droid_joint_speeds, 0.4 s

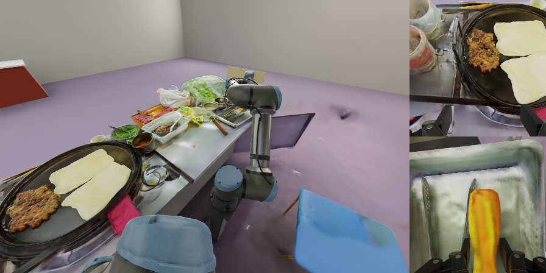R joints -148 -138 -53 -73 86 40, 307 -1091 134, -1 -15 -99, -99 15 -1, 41. L joints -47 -54 -109 -85 72 41, 377 360 430, 49 -1 -87, -2 -100 -1, 88. Camera -120 0 728, 49 -58 -66, -77 -64 0

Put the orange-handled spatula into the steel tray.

[-0.12, -0.12, 0.16, 0.00, -0.01, -0.29, 0.99, 0.00, 0.00, 0.00, 0.00, 0.00, 0.00, 0.00]
